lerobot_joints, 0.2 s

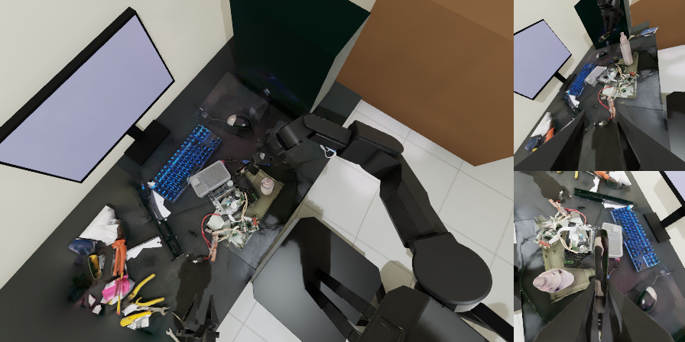R joints -52 41 41 -77 -54 55 54, 521 -199 207, 32 58 -75, 94 -26 21, 17. L joints 8 -68 -18 115 35 -32 -7, 369 232 236, 55 -75 -37, -81 -37 -45, 43. Camera 381 -26 961, 15 -19 -97, -78 -63 0
{"right_j1.pos": -51.8, "right_j2.pos": 41.3, "right_j3.pos": 41.4, "right_j4.pos": -77.3, "right_j5.pos": -54.2, "right_j6.pos": 55.3, "right_j7.pos": 54.0, "right_grip.pos": 17, "left_j1.pos": 7.9, "left_j2.pos": -68.4, "left_j3.pos": -18.5, "left_j4.pos": 114.6, "left_j5.pos": 35.3, "left_j6.pos": -31.5, "left_j7.pos": -6.7, "left_grip.pos": 43}

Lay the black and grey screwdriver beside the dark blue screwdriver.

{"right_j1.pos": -55.5, "right_j2.pos": 37.3, "right_j3.pos": 42.3, "right_j4.pos": -81.6, "right_j5.pos": -54.1, "right_j6.pos": 56.9, "right_j7.pos": 54.8, "right_grip.pos": 0, "left_j1.pos": 20.2, "left_j2.pos": -62.7, "left_j3.pos": -23.1, "left_j4.pos": 112.5, "left_j5.pos": 36.7, "left_j6.pos": -38.9, "left_j7.pos": -12.8, "left_grip.pos": 44}
